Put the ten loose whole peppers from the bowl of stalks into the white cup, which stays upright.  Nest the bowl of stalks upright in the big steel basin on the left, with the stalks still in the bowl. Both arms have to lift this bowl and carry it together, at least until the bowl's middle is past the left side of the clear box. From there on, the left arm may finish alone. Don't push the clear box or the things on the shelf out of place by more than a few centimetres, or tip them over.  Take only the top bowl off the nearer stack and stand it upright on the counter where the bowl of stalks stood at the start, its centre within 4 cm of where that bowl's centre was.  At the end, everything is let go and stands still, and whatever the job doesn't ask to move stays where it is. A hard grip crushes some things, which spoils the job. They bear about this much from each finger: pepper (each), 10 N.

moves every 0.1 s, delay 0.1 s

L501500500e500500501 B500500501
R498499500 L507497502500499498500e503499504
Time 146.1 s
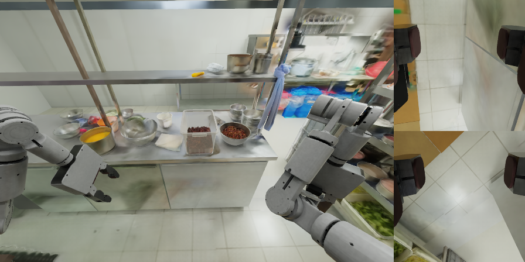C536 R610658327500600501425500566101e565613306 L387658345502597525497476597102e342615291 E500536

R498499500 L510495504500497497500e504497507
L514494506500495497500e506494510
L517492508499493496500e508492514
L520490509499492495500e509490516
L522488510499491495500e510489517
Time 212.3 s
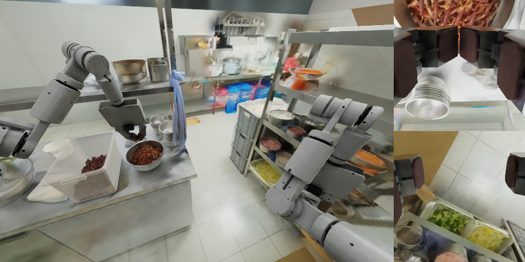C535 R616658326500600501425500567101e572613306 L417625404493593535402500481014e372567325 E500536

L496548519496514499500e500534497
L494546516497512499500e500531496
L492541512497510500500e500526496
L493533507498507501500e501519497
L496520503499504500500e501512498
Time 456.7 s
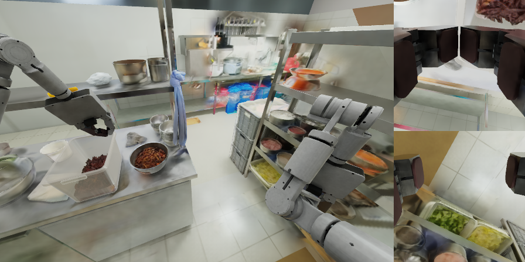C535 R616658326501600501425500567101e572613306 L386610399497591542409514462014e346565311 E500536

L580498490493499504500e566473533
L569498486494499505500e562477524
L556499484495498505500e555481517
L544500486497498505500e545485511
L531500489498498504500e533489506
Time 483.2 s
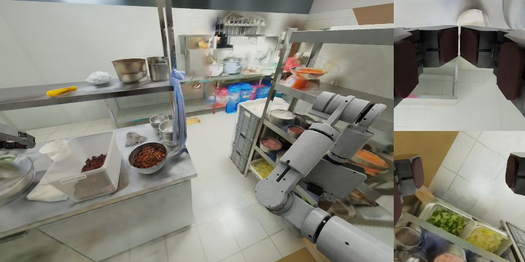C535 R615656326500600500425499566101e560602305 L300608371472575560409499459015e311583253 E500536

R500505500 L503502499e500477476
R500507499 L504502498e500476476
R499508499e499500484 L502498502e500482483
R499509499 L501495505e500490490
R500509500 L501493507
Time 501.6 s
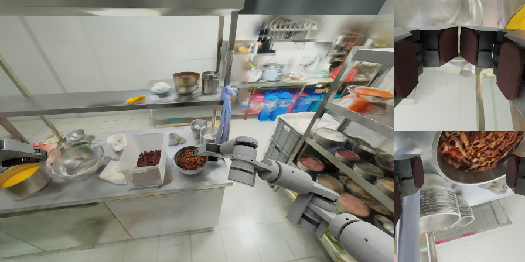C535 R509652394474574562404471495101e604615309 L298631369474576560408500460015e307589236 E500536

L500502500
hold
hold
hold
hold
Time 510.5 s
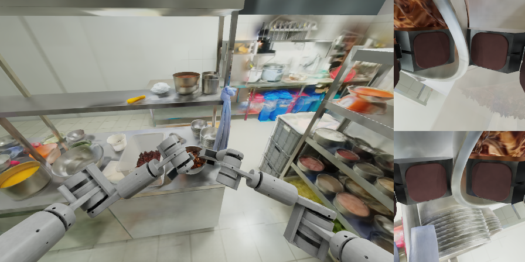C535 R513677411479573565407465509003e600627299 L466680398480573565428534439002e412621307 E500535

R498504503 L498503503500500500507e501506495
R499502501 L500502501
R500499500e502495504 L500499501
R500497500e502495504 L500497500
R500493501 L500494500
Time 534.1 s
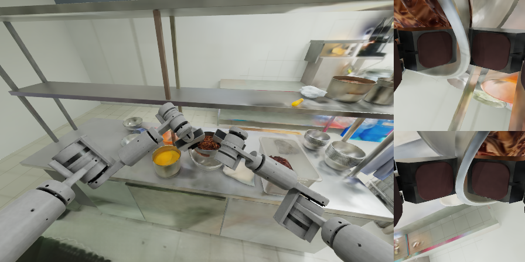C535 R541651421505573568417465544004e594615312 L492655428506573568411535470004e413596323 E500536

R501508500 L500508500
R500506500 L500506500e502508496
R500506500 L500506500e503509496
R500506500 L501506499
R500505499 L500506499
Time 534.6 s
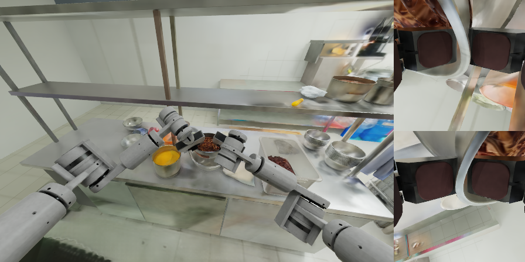C535 R540655421505573568417464544004e594617311 L492658428506573568411535470004e414599322 E500536

R500504500 L500505500
R500505500 L500504500
R500504500 L500504500
R500504500 L500504500
R500503500 L500503500
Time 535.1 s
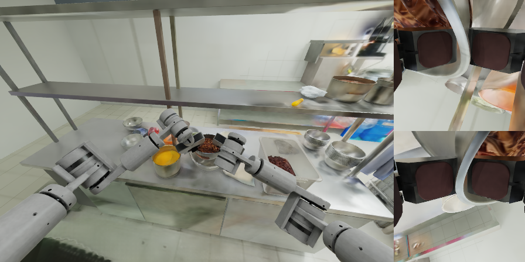C535 R541657421505573568417465544004e595618310 L492661428506574568411535470004e414601321 E500536

R501503500 L500503500
R500503500 L500503500
R500502500 L499503499
R500502500 L499503499
R500502500 L500502500
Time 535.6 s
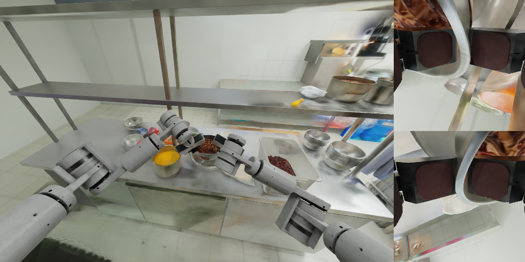C535 R541659421505573568417465544004e595619309 L492662428506574568411535470004e414601321 E500536

R500502500 L500502500
R500503500 L500502500
R500503500 L500503500e502505497
R500502500 L500503500e503506497
R500502499 L500503499
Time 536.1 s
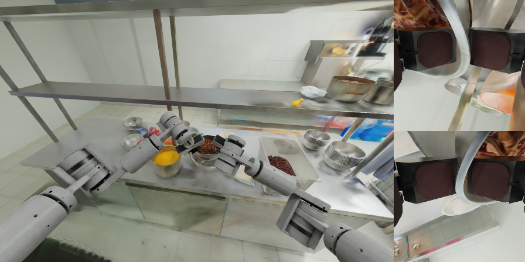C535 R540660421505573568417464544004e595619309 L492663428506573568411535470004e414603320 E500536

R500502500 L501502499
hold
hold
hold
hold
R500500499500501500510
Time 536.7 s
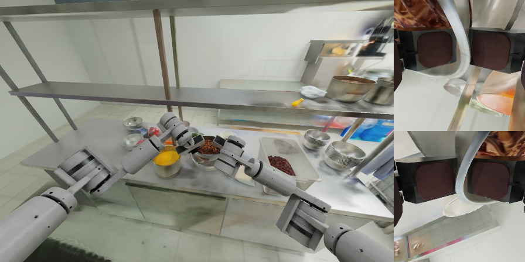C535 R540660421505573568418465544004e595619309 L492664428506574568411535470004e414603320 E500536

R500499498500501500510
R500497497500500500512
R501495496500500500514
R499492494500500500518
R499491492500500500521
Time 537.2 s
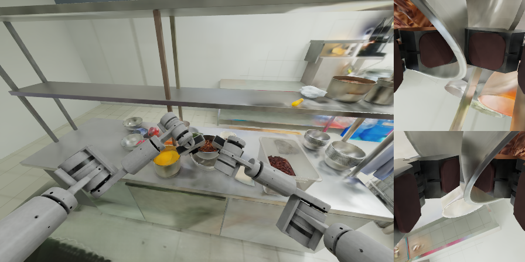C535 R539660419504573568418464544028e595619309 L493664427506574567411535470004e415603320 E500536

R499490492500500500505
R499489492500500500508
R499487493
R500488493500500500512
R499488494
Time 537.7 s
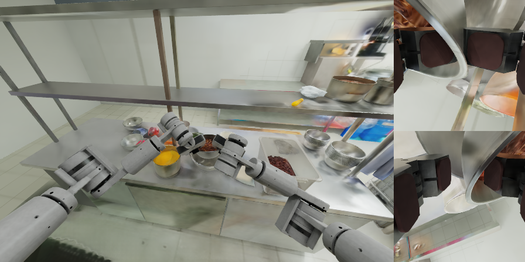C535 R539655415504573568418464544040e594619309 L494663427507573568411535471004e415603320 E500536

R500488494
R500487493500500500513
R500487493
R500487493500500499508 L498500501
R499492496
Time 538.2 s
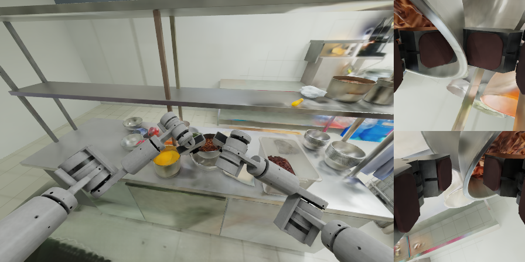C535 R539648411504573568418464544042e593617310 L494663427507573568411536471004e415603320 E500536

R501492496
R503489494500500500512
R502487493
R502488493
R503488493500500500512
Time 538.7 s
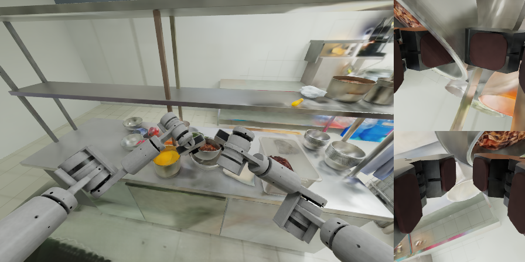C535 R541643409505573568418464545036e592615312 L493664427506573568411535470004e415603320 E500536

R502491496
R504492496500500500536 L500500501500501502500
R508492494500500500537 L501501501500502503500
R510491494500500500512 L501501502500502503500
R510491494 L500501502500502503500
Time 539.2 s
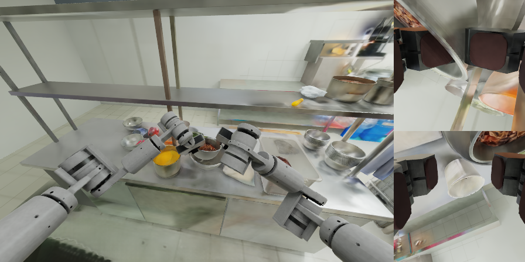C535 R543638406505573568418464544069e592614312 L493664428505574567410533471004e415603320 E500536

R508492495500500500505 L500500501501502503500
R509493496500500500533 L500501502501503504500
R512493496500500500532 L501501502501503504500
R512493495500500500511 L501501502501503504500
R512494495e499504497 L500501503500503505500
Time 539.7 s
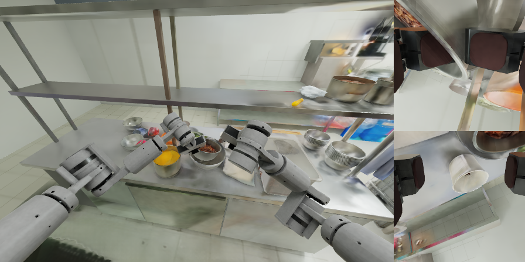C535 R548634403505573568418464544101e594614313 L493665429504573568407528476004e416602320 E500536

R508496497e496505496 L500501502500502504500
R503499498 L501501503501504506500e508503497
L501503504502506508500e510503496
L501504503501504507500
L500504503501503506500
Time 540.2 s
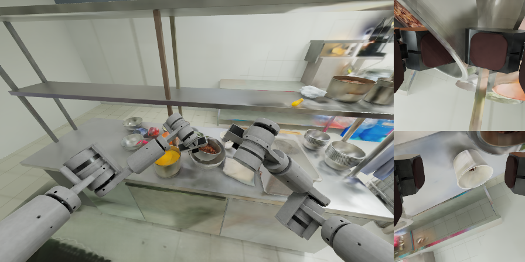C535 R552633402505573568418464545101e594615312 L493665431501572570403519482004e419602320 E500536

L500501501501503503509
L500499499500501501509
Re495503497 L500499498e503504497
Re494503497 L500498498500501501506e502505497
L500497496500501500508
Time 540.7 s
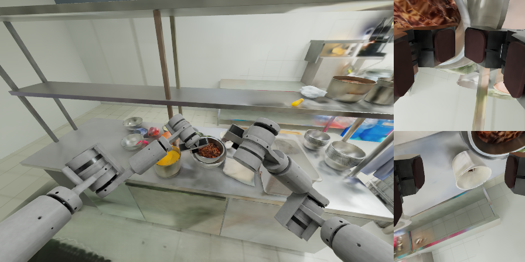C535 R551632402505573568418464544101e594615312 L493664432500571571402515484015e421602319 E500536

L500496495500500500509
L500495495500500501514
L500493494500501501514
L500491492500501500505
L500490491
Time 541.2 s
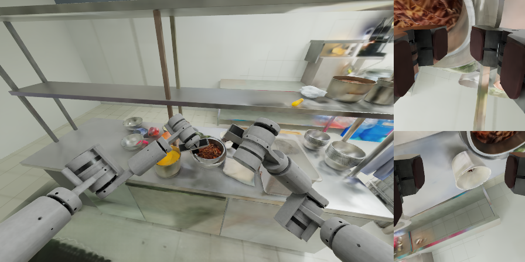C535 R551632402504573568418464544101e593616312 L493662428500571571402515485033e421602319 E500536

L500489492
L500488492
L500492495
L500492495500500501508
L500490493
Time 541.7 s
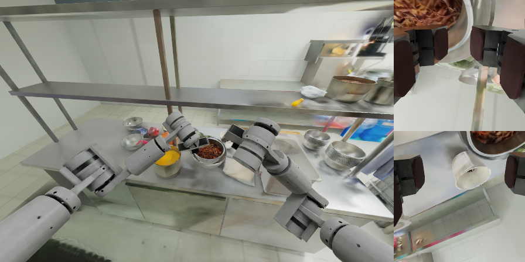C535 R551632402504573568418464544101e593616311 L493657425500571570402515485036e419602319 E500536

L501489493
L500491494500500500510
L500492494
L500492494
L500493495
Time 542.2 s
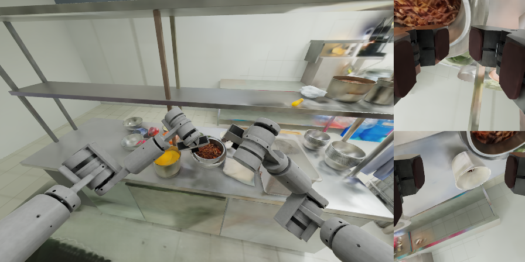C535 R551632402504573568418464544101e593616311 L493653421500571570402515484036e420600320 E500536

L500494496
Re496502498 L500495497500501501508
Re496502498 L500496497500501501480
L500496497500500501481
L500496497500500501505e499493503
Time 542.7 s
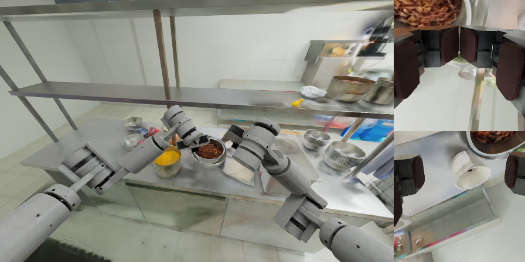C535 R551632402504573568418464544101e592616311 L493650419500571570402515485015e420599321 E500536

L501496497e497493504
L499496499500501501505
L499496499
L500497498
L500497498
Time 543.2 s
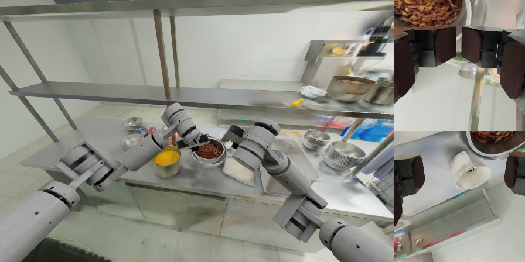C535 R551632402504573568418464544101e592616311 L493648418500571570402515485013e419597322 E500536

L500498498
L500498499500500500508
L500498499
L500498498
L500498498
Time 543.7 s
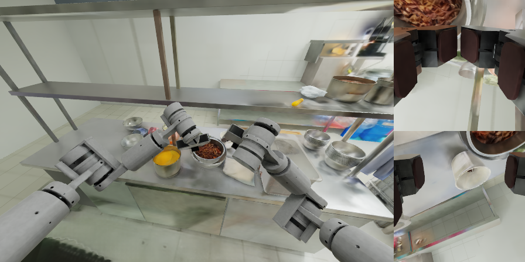C535 R551632402504573568418464544101e592616311 L493647417500571570402515485014e419597322 E500536

L500498499
L500498499
L500498499
L500498499
L500498498
